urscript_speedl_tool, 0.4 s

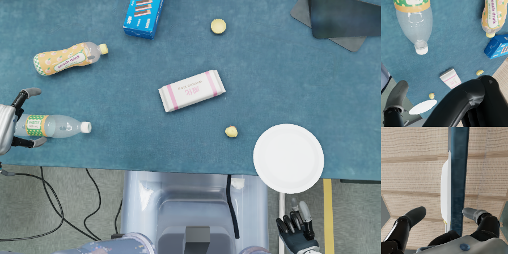R 288 842 -56, -4 -9 100, -2 100 8, 53, tips 6 89 126, -4 132 144, -12 77 84, -30 81 77, -49 79 77. L -371 668 153, 56 75 35, 0 -42 91, 101, tips 7 63 137, 13 155 141, 24 86 75, 39 85 65, 53 88 52. Camera 849, -1 98 19, 100 1 0

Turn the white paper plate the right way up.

speedl(in_tool([-0.005, 0.003, 0.042, 0.00, 0.00, 0.00]), a=5) # right
rq_move(140) # right
set_thumb([0.001, 0.006, -0.008]) # right
set_index([0.000, -0.007, -0.001]) # right
set_middle([0.000, 0.000, 0.000]) # right
set_ring([0.000, 0.000, 0.000]) # right
set_little([0.000, 0.000, 0.000]) # right
speedl(in_tool([0.000, 0.000, 0.000, 0.00, 0.00, 0.00]), a=5) # left
rq_move(0) # left
set_thumb([0.000, 0.000, 0.000]) # left
set_index([0.000, 0.000, 0.000]) # left
set_middle([0.000, 0.000, 0.000]) # left
set_ring([0.000, 0.000, 0.000]) # left
set_little([0.000, 0.000, 0.000]) # left
